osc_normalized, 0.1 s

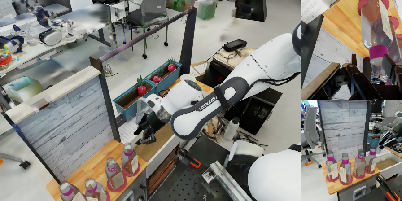R 522 -24 203, 37 48 -79, -81 58 -3, 47. Camera 153 295 919, 48 -52 -71, -74 -68 0

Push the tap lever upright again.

[0.009, -0.088, -0.007, -0.035, -0.021, 0.019, 0.86]
